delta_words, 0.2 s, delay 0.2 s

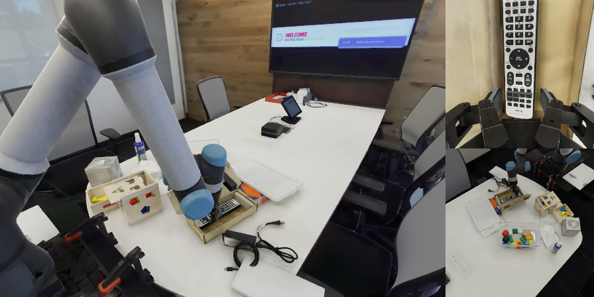R -74 583 620, -14 97 17, 60 22 -77, 54. Camera 636, -1 45 89, 100 3 0

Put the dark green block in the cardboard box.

R right 3 up 17 near 3 close 1
